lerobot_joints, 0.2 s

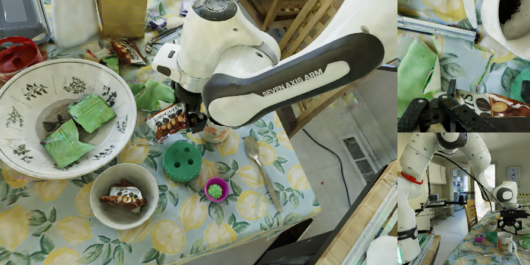R joints -10 34 20 -114 -17 146 -48, 602 115 65, 1 5 -100, -93 36 1, 75. Camera 379 432 720, 22 -43 -88, -69 -70 17
{"j1.pos": -9.9, "j2.pos": 33.6, "j3.pos": 20.4, "j4.pos": -113.7, "j5.pos": -17.0, "j6.pos": 145.7, "j7.pos": -47.6, "grip.pos": 90}

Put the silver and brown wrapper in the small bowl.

{"j1.pos": -7.2, "j2.pos": 26.0, "j3.pos": 22.0, "j4.pos": -118.2, "j5.pos": -14.8, "j6.pos": 142.6, "j7.pos": -37.9, "grip.pos": 76}
